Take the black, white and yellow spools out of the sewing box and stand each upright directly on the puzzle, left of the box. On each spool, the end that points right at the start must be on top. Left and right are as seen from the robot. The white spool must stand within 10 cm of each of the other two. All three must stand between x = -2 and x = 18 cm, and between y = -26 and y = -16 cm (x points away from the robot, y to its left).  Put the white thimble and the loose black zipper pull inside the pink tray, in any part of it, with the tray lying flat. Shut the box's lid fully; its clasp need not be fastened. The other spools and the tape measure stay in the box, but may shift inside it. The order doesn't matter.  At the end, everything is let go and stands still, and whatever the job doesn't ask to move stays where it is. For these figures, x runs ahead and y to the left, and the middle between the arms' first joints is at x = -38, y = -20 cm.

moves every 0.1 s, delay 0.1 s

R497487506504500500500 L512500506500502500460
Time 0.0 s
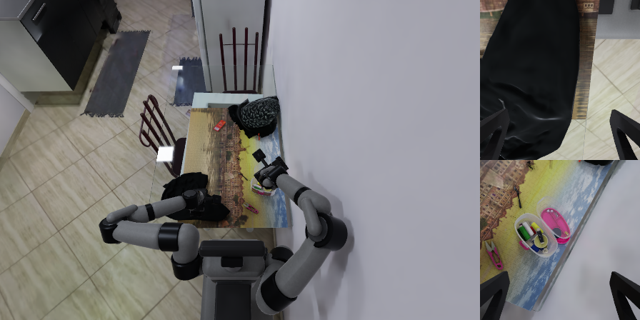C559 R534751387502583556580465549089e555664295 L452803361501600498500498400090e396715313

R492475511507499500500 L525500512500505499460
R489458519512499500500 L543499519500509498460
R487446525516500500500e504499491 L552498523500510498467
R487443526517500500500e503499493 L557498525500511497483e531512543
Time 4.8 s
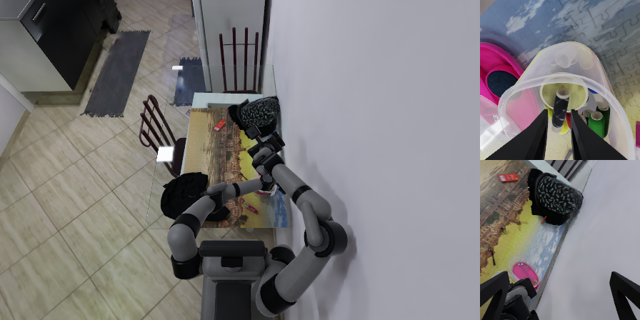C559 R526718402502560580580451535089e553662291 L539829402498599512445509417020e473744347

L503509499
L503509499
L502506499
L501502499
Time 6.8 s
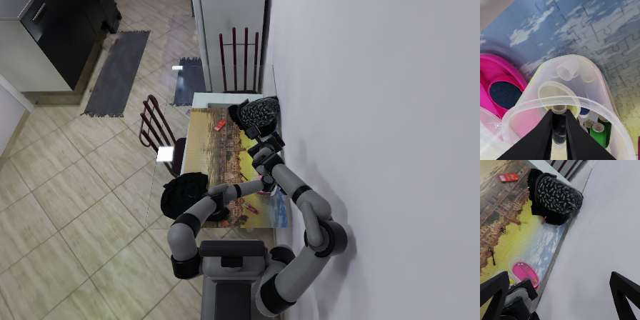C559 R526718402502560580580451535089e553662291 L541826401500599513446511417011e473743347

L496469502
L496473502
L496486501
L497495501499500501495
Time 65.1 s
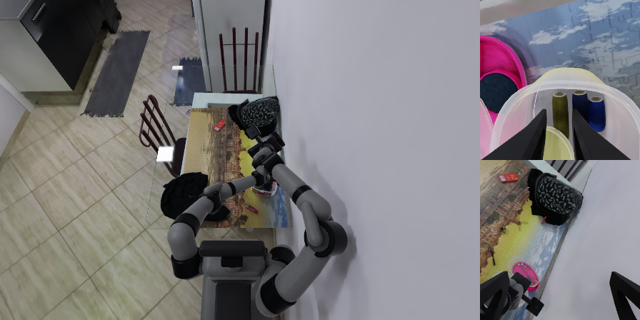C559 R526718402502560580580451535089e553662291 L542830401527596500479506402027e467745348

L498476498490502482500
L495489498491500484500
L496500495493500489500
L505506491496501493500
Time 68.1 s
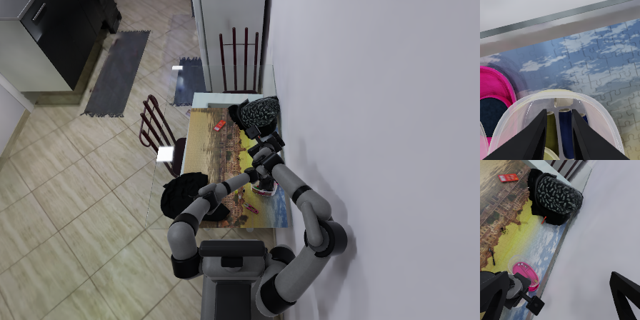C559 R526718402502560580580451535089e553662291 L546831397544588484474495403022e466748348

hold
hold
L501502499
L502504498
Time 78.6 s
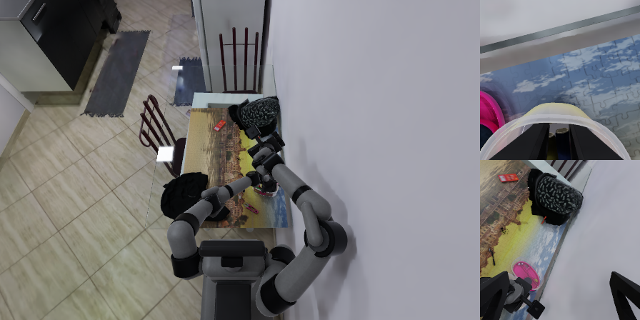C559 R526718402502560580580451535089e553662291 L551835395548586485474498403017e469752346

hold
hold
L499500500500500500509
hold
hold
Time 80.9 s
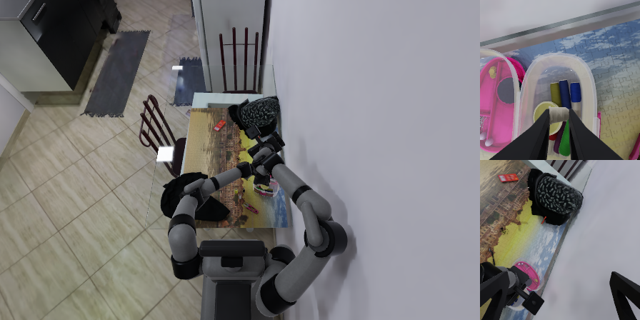C559 R526718402502560580580451535089e553662291 L540815398549586486475499403017e450744349

L488500505500498500506
L475500510500496500500
L457502519501492501500
L447503524501490501500
L444501528502489501500
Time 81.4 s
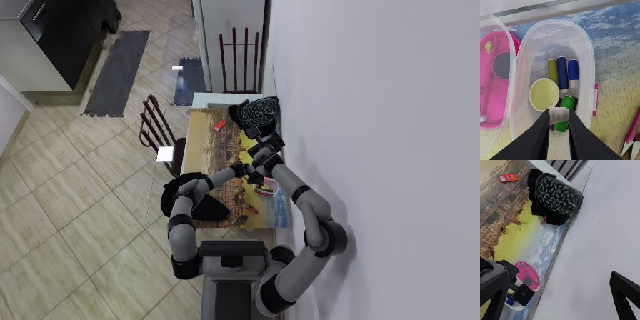C559 R526718402502560580580451535089e553662291 L527817402549586488482496402017e443743348

L444500528502490501500
L447505526502490501500
L448510525502490501500
L454523522502490501500
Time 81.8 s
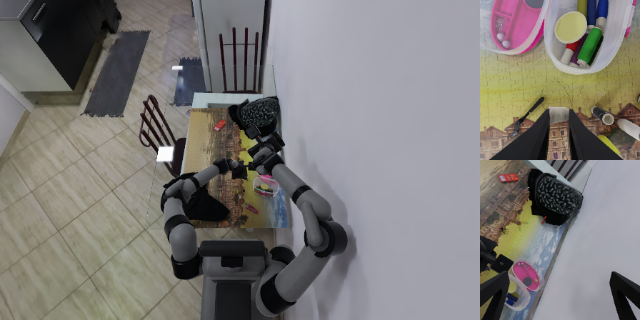C559 R526718402502560580580451535089e553662291 L506818412549587496495499400017e434743346

L457536519501489501500
L469537512501492501500
L479530508501494501500
L491520506501497500500
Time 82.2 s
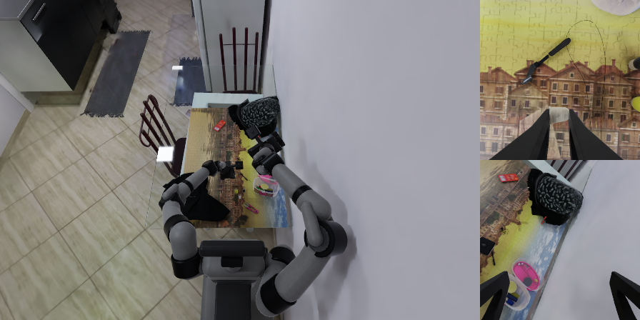C559 R526718402502560580580451535089e553662291 L491832417547588502508498400017e432747344

L500515504
L504507503502500499514
L503501503502500500512
L501500502501500500507
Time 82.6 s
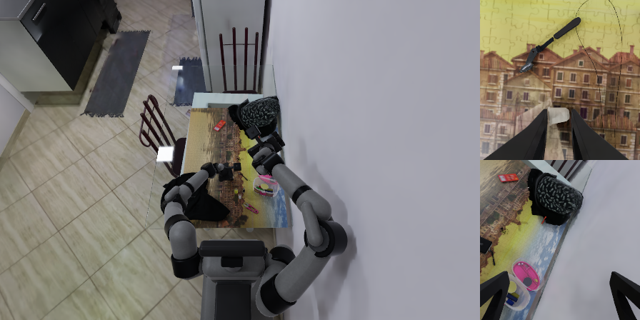C559 R526718402502560580580451535089e553662291 L490836418547588503508499400028e433750344

L501499503
L501499503
L500499503
hold
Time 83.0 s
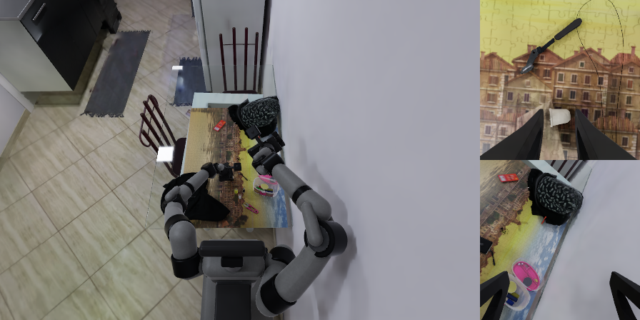C559 R526718402502560580580451535089e553662291 L491836418547588503508499400028e433749344

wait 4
L501488501
L502475501
L514461504502499499500
L521455509504498500500
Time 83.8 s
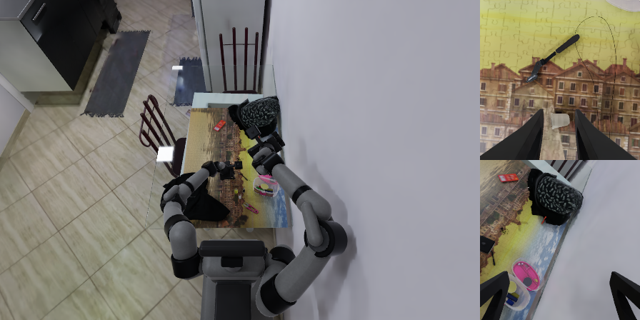C559 R526718402502560580580451535089e553662291 L493827419548587505509500400028e433747345

L533461510504498500500
L540467511504498499500
L551480511504498498500
L556491512504499498500
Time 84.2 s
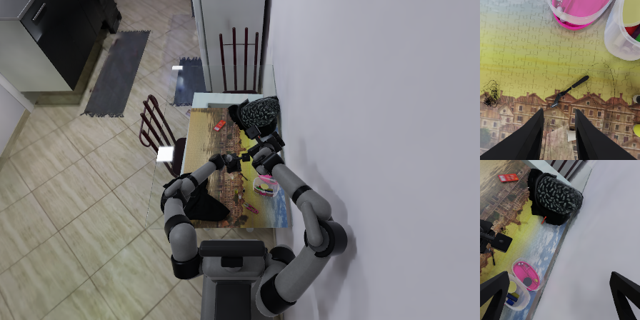C559 R526718402502560580580451535089e553662291 L508814424548587512513507401028e439743348

L556501513503499499500
L556504512503498499500
L542510506
L530513501
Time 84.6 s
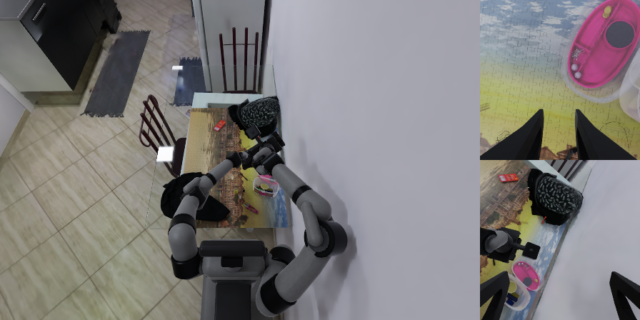C559 R526718402502560580580451535089e553662291 L527816430548586518515512402028e455744351

L514513500
L506511499
L504504499
L505499499
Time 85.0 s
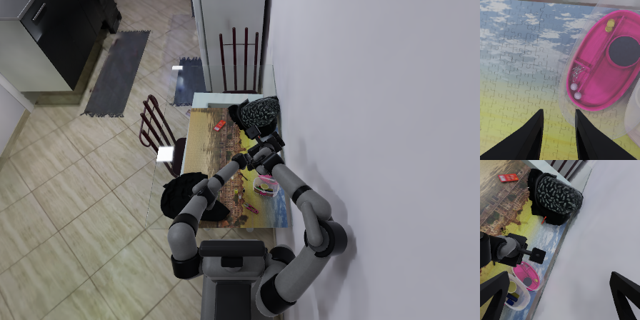C559 R526718402502560580580451535089e553662291 L529820431548586517515511402028e463745351

L503499499
hold
hold
hold
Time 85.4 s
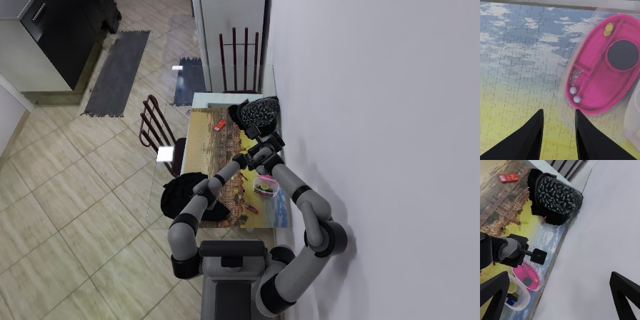C559 R526718402502560580580451535089e553662291 L530820431548586518515512402028e463746350

L502504500502497497495
L503507500504493494495
L506512500502495495495
L501519501499497500495
L501512501499499500495
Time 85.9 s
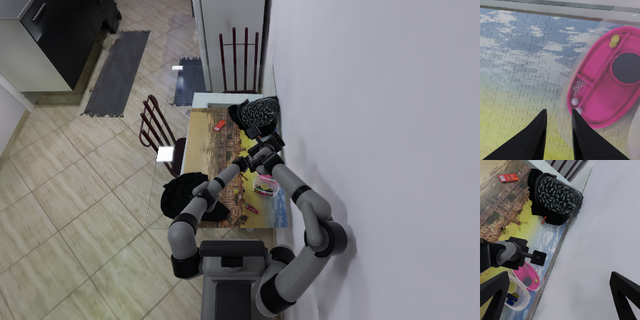C559 R526718402502560580580451535089e553662291 L530825432550583524523514404019e463748349

L508499499500501499495
L505497500501501499495
L501499500500500500495
L500500500500500500495
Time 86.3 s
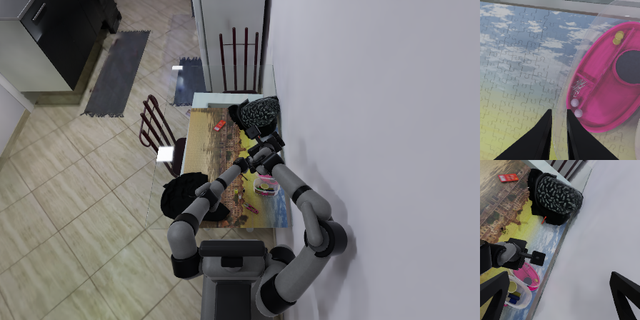C559 R526718402502560580580451535089e553662291 L533825431552582524522514403011e466748349

L499499500500500500495
L499500500500500500495
L501499500500500500495
L499500500500500500495
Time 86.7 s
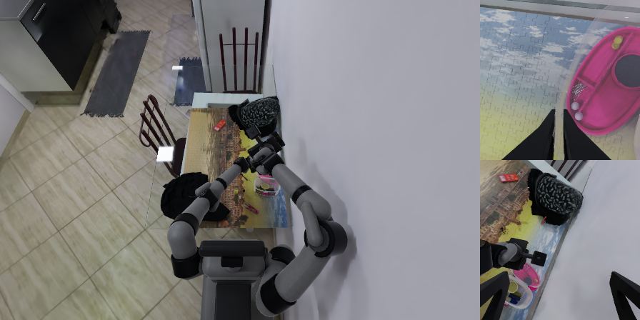C559 R526718402502560580580451535089e553662291 L534823431552582524521514403007e466748349

L499501500500500500495
L500500500500500500495
L500501500500500500509
hold
L499502499
L498502499
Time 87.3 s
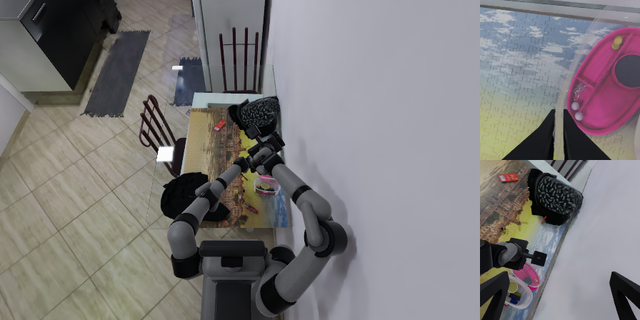C559 R526718402502560580580451535089e553662291 L534823431552582524521514403007e464749349

hold
L499496500506500498505
L498492500512500496500
L495490499517500495500
L492489498519499495500
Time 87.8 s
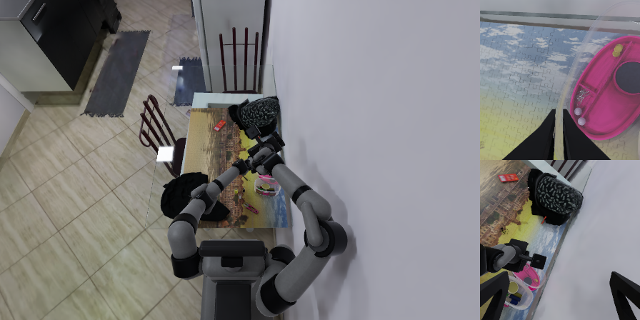C559 R526718402502560580580451535089e553662291 L534819432557574536522528407006e457753347

L491489496520500494500
L492489495520500494500
L492490493520500494500
L493490491520501494500
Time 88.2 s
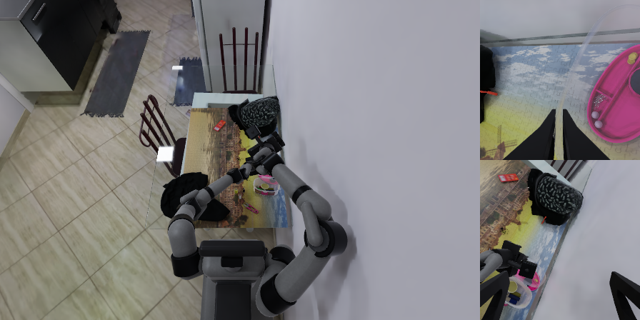C559 R526718402502560580580451535089e553662291 L533813430563554555526552419006e445760343

L493491489520501494500
L492492488520500494500
L493493487520500494500
L493494485520501494500
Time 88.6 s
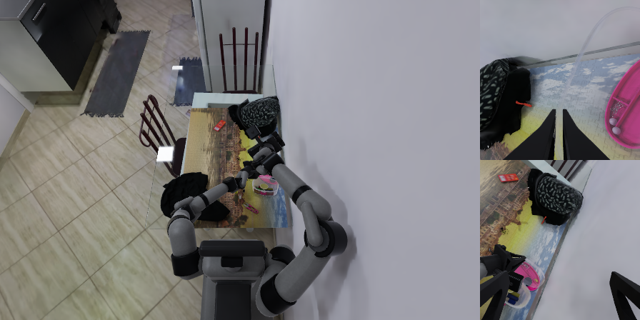C559 R526718402502560580580451535089e553662291 L530807427568529568532572438006e440765337

L494495484520501494500
L493496484520501494500e499523481
L493498485517501494500e501525480
L494502485513500494500
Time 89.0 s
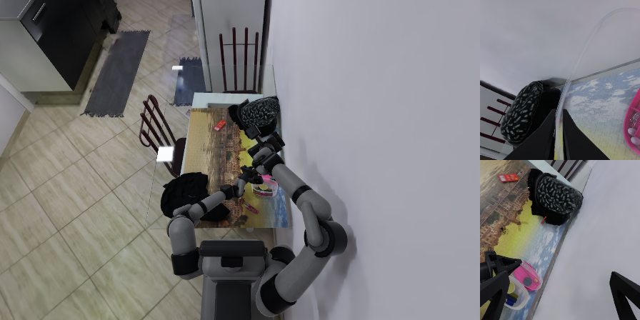C559 R526718402502560580580451535089e553662291 L528803422571501571538583460006e438771333

L498502491507500497500
L500505496
L501503498
L501503499
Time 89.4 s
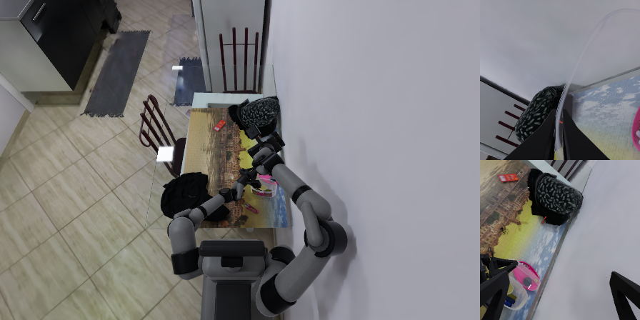C559 R526718402502560580580451535089e553662291 L527802420570494571541585466006e439774330

L501503499
L501503498
L501503498
L501503498
L501502499
L501502499
L500502499
L500502499
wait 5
L499501498500500501540
L498501497500500501540
L494495498497500503528
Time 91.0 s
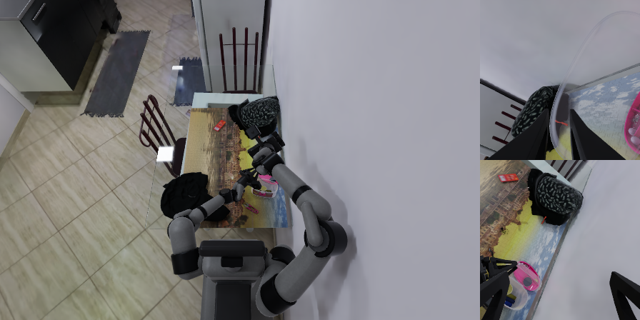C559 R526718402502560580580451535089e553662291 L527807418571498570539585463039e437774329

L494487501495501505508e483506487
L493481500490503509500e476500488
L489485498485502513500
L497485498483504515500
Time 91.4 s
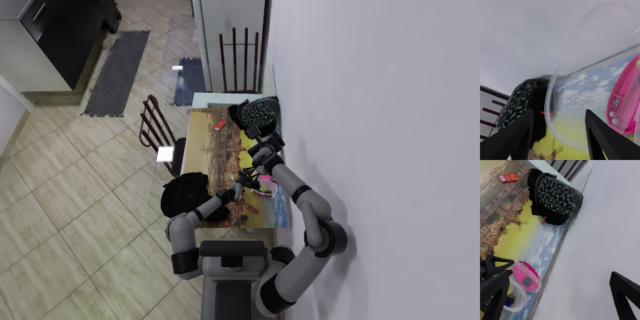C559 R526718402502560580580451535089e553662291 L525807414573522565524581446046e431773327

L503477507484504516500
L509473510484504515500
L515471509484504514500
L517473509484504515500
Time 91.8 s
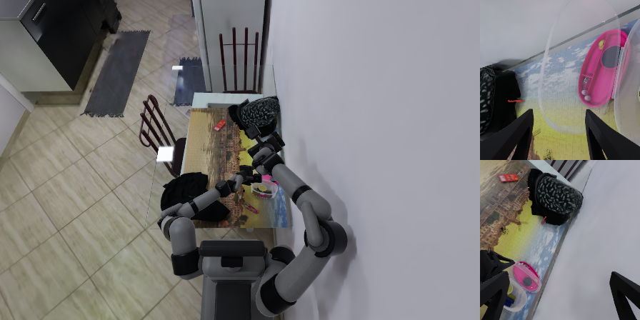C559 R526718402502560580580451535089e553662291 L525806415565558550502564423046e429763334

L519471508484505514500
L518472509484505514500
L518473508484505515500
L520472508484505515500
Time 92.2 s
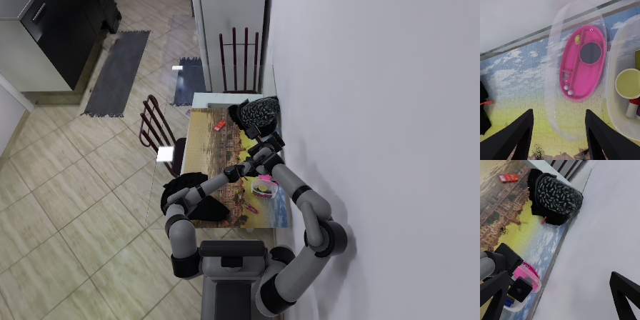C559 R526718402502560580580451535089e553662291 L529802417550583525484538409046e439750345

L523472507484506514500
L524472506484506514500
L524472506484506514500
L524483505492504508500
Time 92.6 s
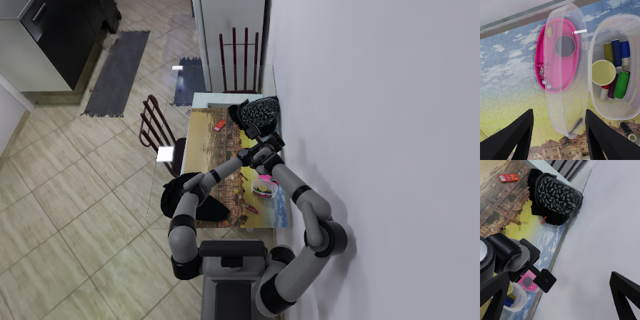C559 R526718402502560580580451535089e553662291 L532798418528596496473504404046e457737352

L525498500498503502500
L520506498
L512503500
L509494504503501498500
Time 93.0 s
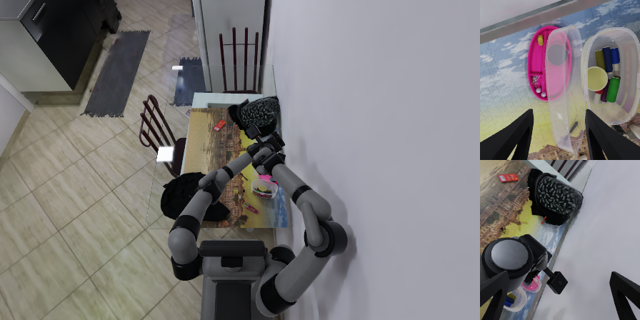C559 R526718402502560580580451535089e553662291 L537801417524597491471498404046e470732352

L508491505503501498500
L507489505503500498500
L508489504503500498500
L508490504503500498500
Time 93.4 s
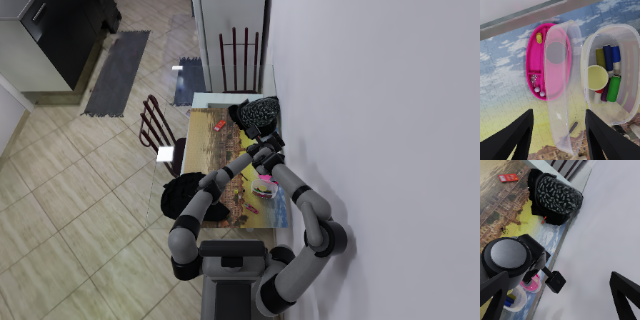C559 R526718402502560580580451535089e553662291 L537801417524597491471498404046e470733352

L508489505503500498500
L506492503
L504494502
L502497501
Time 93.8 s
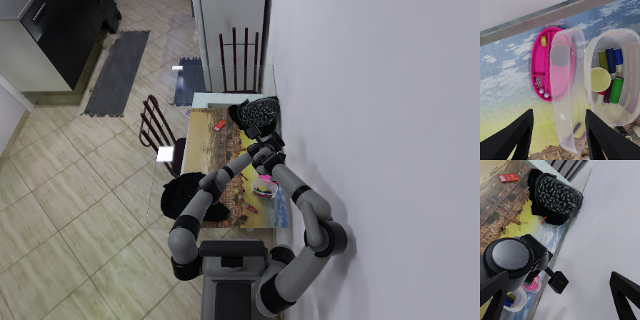C559 R526718402502560580580451535089e553662291 L538799418525596493470501405046e470732352

hold
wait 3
L501506498497499499500
L501512496495497499500
L501517494493496500500
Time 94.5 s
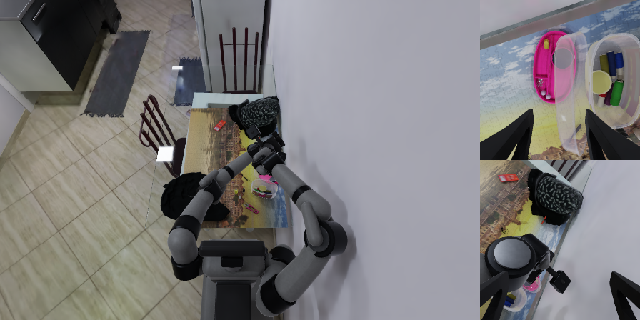C559 R526718402502560580580451535089e553662291 L539800418527596492473499404046e472732352

L501520493492496500500
L501512494495498500495
L502505494498501500495
L501501497499501500490
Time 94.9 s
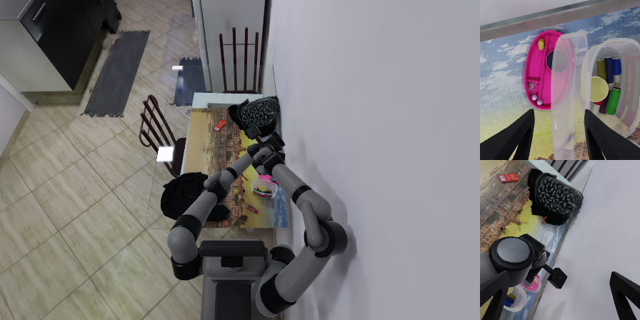C559 R526718402502560580580451535089e553662291 L540804417529595488477494403041e476732351

L499502498499501501490
L498503498499501501490
L498502498499501501490
L499501499500500501490
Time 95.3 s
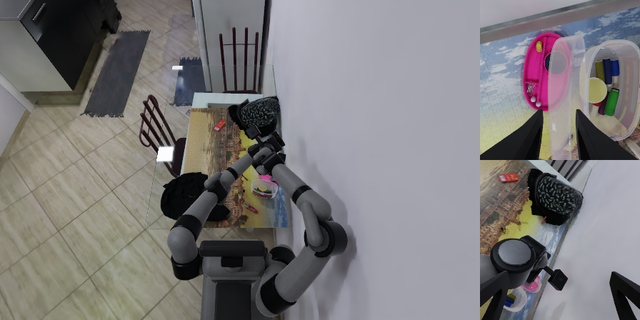C559 R526718402502560580580451535089e553662291 L540804417528595487477493403024e476732351

L499501500500500500490
L499501500500500500490
L500501500500500500495
L500500500500500500495
